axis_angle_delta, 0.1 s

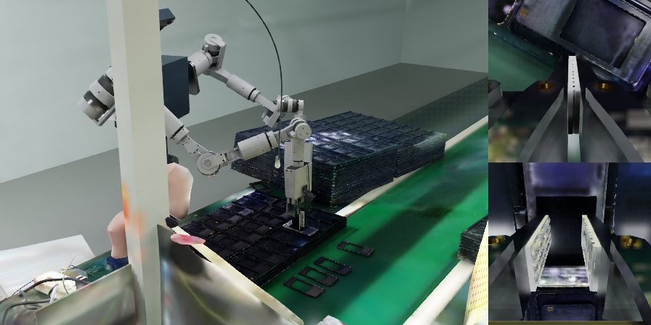R 553 -170 54, 6 -3 -100, -34 -94 1, 23. L 490 35 53, 7 -31 -95, -98 -19 -1, 0. Camera 936 -1739 849, -32 88 -34, 94 34 0

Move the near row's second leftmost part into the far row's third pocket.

right position: 0.0 0.0 -0.2; rotation: -0.42 0.65 0.64 0.1; gripper: 3.2
left position: -0.1 -0.1 -0.2; rotation: 0.48 0.88 -0.06 0.4
